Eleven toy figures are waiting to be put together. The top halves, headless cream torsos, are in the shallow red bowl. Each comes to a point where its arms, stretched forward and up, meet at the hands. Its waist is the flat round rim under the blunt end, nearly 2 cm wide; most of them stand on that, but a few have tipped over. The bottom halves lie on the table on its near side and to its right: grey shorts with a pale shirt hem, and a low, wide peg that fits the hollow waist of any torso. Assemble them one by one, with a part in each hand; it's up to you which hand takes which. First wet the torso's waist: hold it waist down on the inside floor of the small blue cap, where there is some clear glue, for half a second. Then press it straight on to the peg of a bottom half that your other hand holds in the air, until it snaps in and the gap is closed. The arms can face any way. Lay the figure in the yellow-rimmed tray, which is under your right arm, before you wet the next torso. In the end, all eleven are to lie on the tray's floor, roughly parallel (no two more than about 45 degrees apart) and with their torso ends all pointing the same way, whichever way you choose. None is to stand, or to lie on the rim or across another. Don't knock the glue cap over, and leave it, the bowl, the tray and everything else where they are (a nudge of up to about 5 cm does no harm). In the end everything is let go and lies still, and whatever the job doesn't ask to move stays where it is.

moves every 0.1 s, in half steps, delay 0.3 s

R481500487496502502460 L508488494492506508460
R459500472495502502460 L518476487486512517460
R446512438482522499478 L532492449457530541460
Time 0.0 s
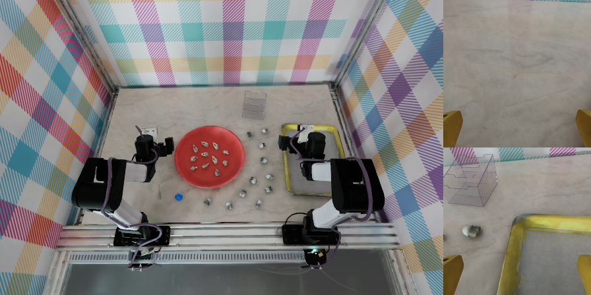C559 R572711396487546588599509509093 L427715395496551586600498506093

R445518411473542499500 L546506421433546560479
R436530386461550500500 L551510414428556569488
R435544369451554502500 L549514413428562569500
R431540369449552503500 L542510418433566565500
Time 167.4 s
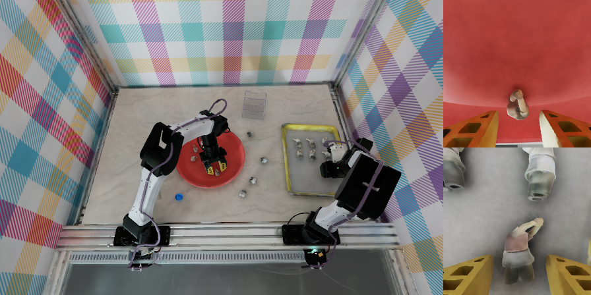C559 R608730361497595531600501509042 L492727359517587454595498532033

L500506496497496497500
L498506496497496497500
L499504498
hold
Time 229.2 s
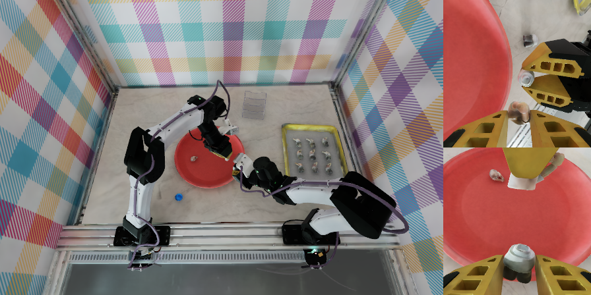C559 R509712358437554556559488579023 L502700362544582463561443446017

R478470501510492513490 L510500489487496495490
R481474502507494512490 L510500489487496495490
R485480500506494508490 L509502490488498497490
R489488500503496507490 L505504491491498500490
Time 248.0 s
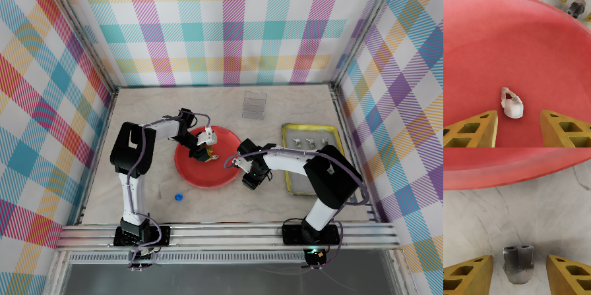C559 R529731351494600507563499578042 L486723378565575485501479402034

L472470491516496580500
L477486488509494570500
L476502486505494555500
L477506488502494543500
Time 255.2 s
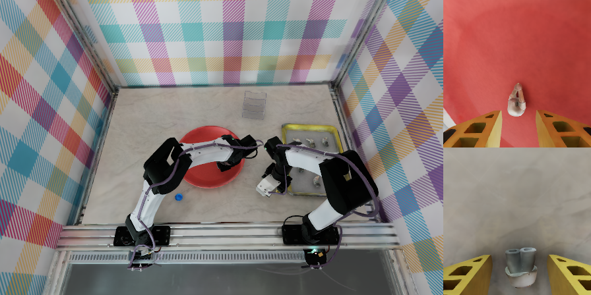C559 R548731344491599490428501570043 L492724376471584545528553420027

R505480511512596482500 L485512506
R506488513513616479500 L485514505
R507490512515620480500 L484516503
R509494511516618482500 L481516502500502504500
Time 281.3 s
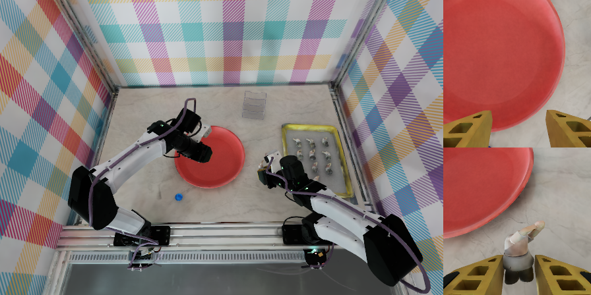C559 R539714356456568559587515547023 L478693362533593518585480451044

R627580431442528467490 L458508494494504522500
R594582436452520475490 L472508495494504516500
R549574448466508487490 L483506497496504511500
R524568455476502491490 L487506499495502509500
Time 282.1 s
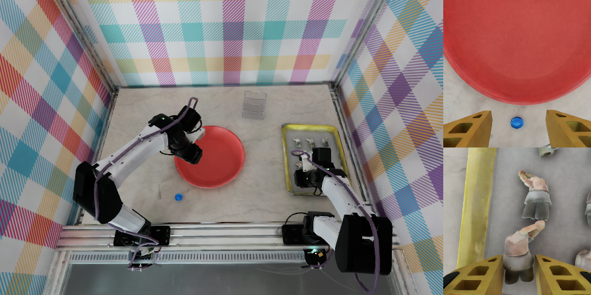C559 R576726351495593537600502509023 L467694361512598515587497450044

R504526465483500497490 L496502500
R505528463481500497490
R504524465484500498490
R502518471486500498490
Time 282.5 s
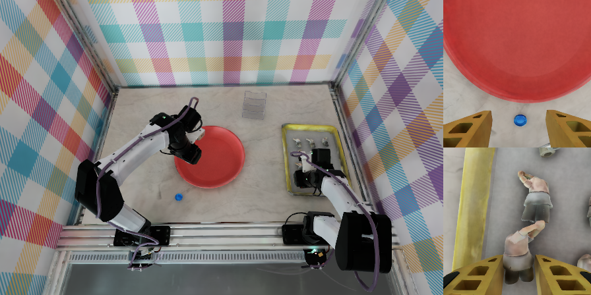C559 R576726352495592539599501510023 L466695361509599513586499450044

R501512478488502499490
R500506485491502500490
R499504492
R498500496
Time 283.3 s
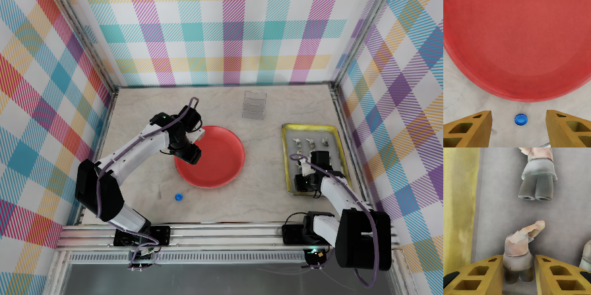C559 R577730347497595532600500510023 L466695361509599513586499449044

R499498503501500502518
R498496505
R499496507
R499496507
R499496507
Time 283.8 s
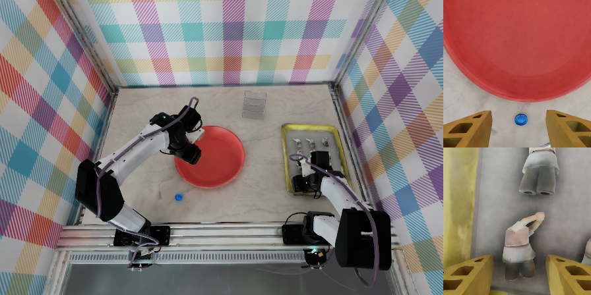C559 R577730346496595530600501510041 L466695361509599513586499450044

R501496506
R501496506
R501496506
R501496506
R499496507
R498496505
R498496505
R498496505
R498496505
R498496505
R500496504
R500498504
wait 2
R501474502
R501448502
R499402492513506499500
R499376472518510501500
R499380463522516501500
R502398464521518502500
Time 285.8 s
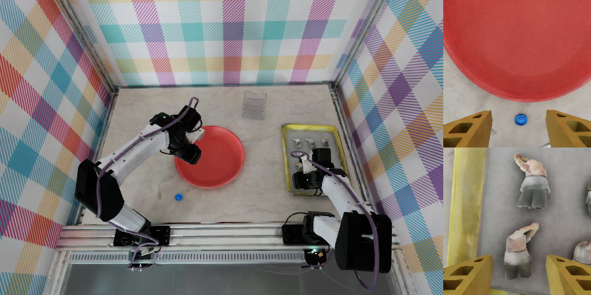C559 R577724350497593535600500510042 L466695361509599513586499450044

R500436470510516502500
R503458477503512503500
R505484482496510502500
R507498486496510500500
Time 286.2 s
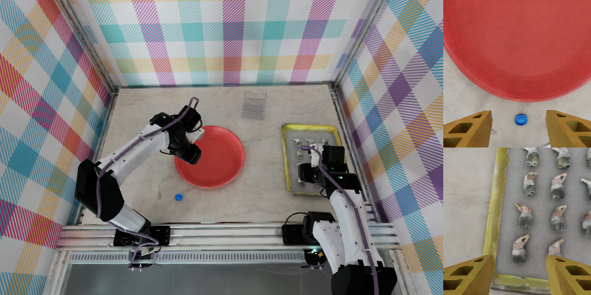C559 R577701351498583556600499505042 L466695361509599513586499450044

R505508487493508499500
R508508488493506499500
R509508490494506496500
R507506490495506498500
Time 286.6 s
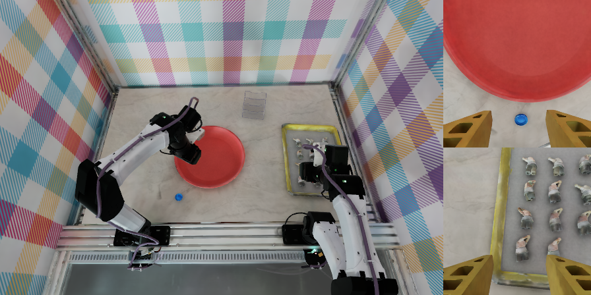C559 R576696350497581558600501503042 L466695361509599513586499450044

R506504493497504497500
R505504496
R503502497
hold
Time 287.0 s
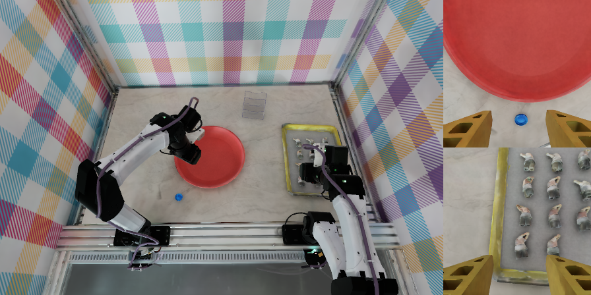C559 R577697349499582557600501501042 L466695361509599513586499450044

hold
hold
hold
hold
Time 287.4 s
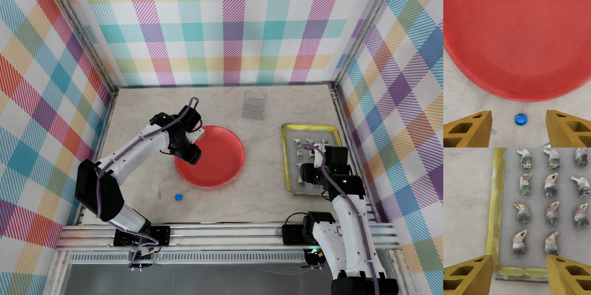C559 R577697348500583556600500500042 L466695361509599513586499450044

hold
hold
hold
hold
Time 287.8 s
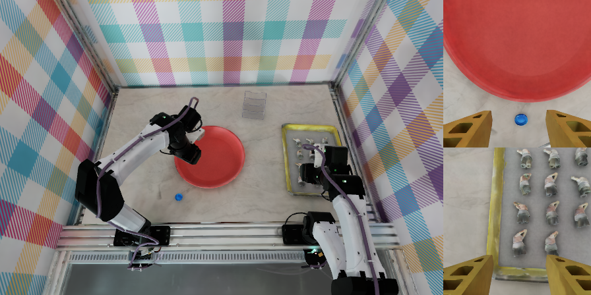C559 R577697348500583556600500500042 L466695361509599513586499450044

hold
hold
hold
hold
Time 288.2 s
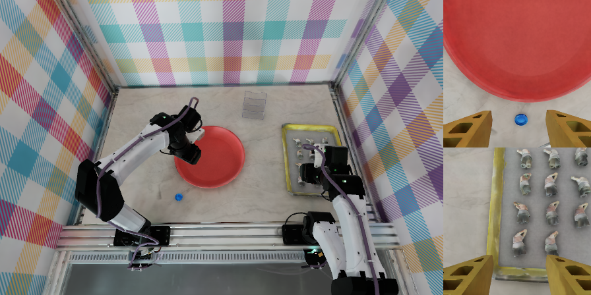C559 R577697348500583556600500500042 L466695361509599513586499450044

hold
hold
hold
hold
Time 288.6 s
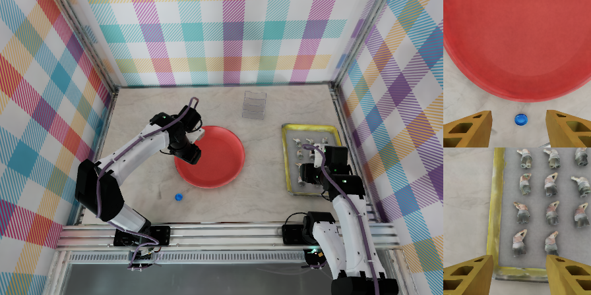C559 R577697348500583556600500500042 L466695361509599513586499450044

done
